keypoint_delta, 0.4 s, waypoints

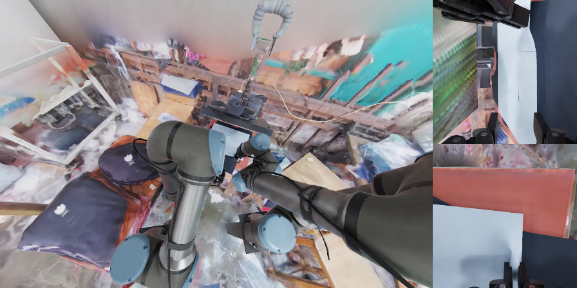R 176 698 383, -13 96 27, -34 21 -92, 9. L 46 672 372, 33 34 88, -13 94 -32, 40. Camera 747, 6 83 56, 100 -7 0

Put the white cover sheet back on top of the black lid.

R498472498498501493503498508 L500500500499504499501496501
